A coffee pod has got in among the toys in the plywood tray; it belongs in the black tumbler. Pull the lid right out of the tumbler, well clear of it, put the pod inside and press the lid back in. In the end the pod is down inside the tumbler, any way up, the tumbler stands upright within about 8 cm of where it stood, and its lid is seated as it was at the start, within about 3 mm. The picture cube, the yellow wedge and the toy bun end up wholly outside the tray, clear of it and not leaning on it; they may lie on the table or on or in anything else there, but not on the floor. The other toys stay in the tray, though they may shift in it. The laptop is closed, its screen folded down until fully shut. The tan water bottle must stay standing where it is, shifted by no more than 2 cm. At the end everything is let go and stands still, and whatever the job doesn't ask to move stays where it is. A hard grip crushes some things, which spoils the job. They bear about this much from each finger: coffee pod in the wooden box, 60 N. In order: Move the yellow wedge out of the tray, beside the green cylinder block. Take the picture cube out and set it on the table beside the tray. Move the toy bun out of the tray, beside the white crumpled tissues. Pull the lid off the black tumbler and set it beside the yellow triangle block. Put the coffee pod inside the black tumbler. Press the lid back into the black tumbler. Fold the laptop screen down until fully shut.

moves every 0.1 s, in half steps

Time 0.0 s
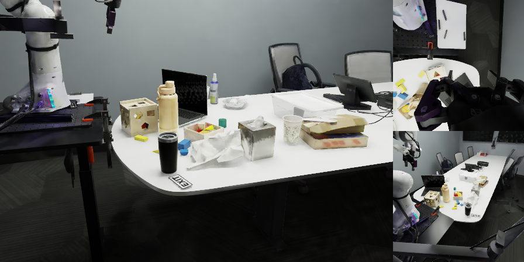C520 R397520641472594520475472593088e325427555

R537512483500494497500
R574524467499490496500
R629542443497482491500
R669554427496476490500
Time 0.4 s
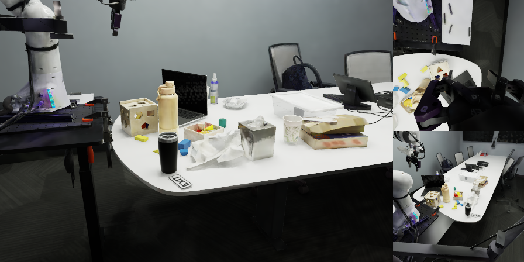C520 R406524636475595519470474592088e330426558

R693560420496472490500
R703562422496470490500
R706562425493470490500
R707562426493470490500
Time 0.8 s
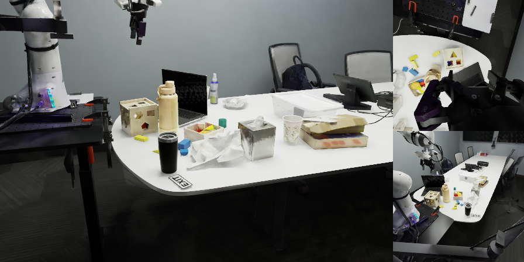C520 R434533623480597515457478588088e348422566

R707562426493468490500
R707564426493468490500
R709564422494468489500
R709566422493468487500
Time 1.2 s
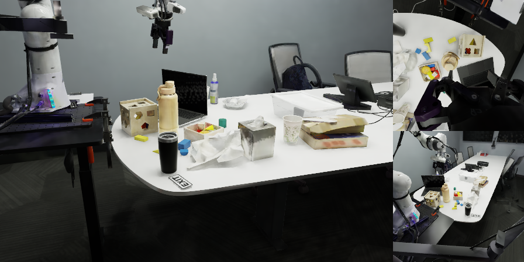C520 R462542611484598510444483581088e369424573

R706576422493466487500
R703588425492466486500
R685614431493466487500
R669634438492468489500
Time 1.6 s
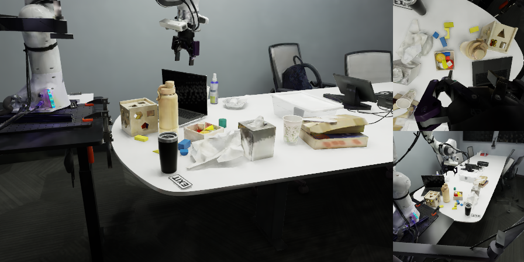C520 R488555600491599506432489572088e390433577

R636660451492470489500
R611678462493472490500
R582676475493474490500
R564666482494476491500
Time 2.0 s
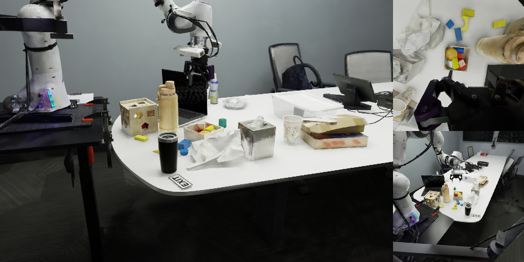C520 R501581594495600503423495564088e408446580

R552636488497480491500
R545612492497482491500
R538574493499486493500
R533548493499488496500
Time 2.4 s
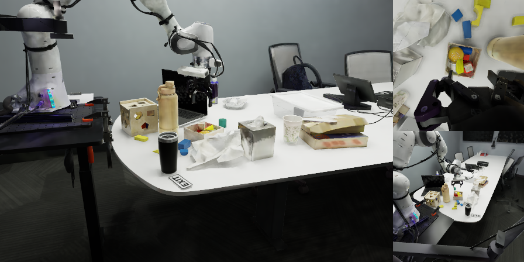C520 R505597593498600501419498559088e417456581

R527522496500492497500
R523508497500494497500
R520500497500494497500
R517498497
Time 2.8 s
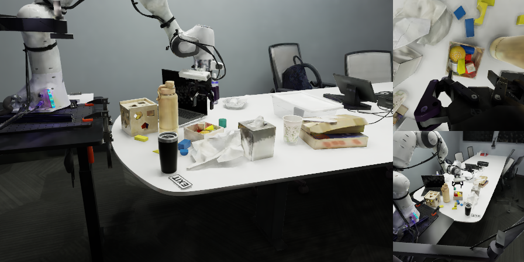C520 R506600593499600501418498558088e418458581

R514500497
R514500497
R511502497
R509502497
